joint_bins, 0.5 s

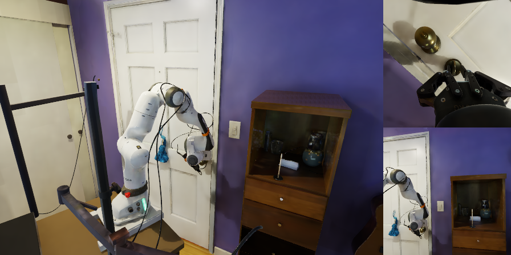R joints -6 24 7 -137 141 119 -125, 614 149 -466, 78 59 -19, -32 65 69, 36. Camera -383 -922 184, 61 73 -31, 77 -64 0

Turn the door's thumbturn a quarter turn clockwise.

124 129 131 128 126 128 129 103
